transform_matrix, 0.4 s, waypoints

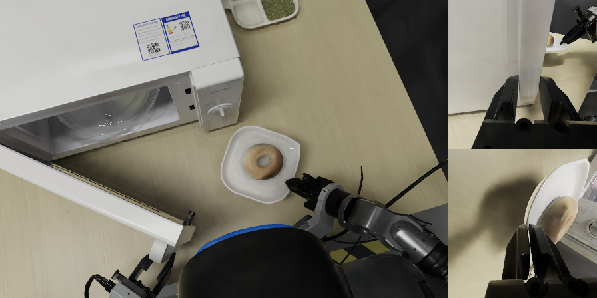R 164 -130 69, 54 44 -72, 43 59 68, 3. L 99 131 107, 66 -73 -17, -74 -68 1, 22. Camera 109 22 708, 24 -6 -97, -26 -97 0
right matrix: -0.725 0.430 0.538 0.164 0.677 0.590 0.440 -0.130 -0.128 0.683 -0.719 0.069; gripper: 0.003
left matrix: 0.123 -0.737 0.665 0.099 -0.125 -0.676 -0.726 0.131 0.985 0.006 -0.175 0.107; gripper: 0.022

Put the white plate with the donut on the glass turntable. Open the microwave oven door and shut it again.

right matrix: -0.782 0.384 0.491 0.166 0.612 0.625 0.485 -0.114 -0.120 0.679 -0.724 0.069; gripper: 0.000
left matrix: 0.119 -0.750 0.651 0.083 -0.118 -0.661 -0.741 0.148 0.986 0.012 -0.167 0.109; gripper: 0.000
